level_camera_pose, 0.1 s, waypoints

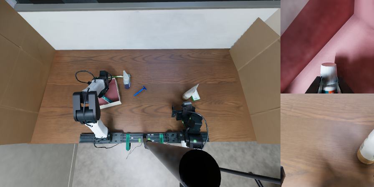R 269 782 178, -10 50 86, 99 -3 13, 92. L -317 871 294, -47 88 -1, 50 27 82, 17. Camera 907, 0 95 32, 100 0 0
R567696294490550586599497513092 L421718324453588499550527582017

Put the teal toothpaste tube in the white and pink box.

R567695294 L421717324454589500550526582030
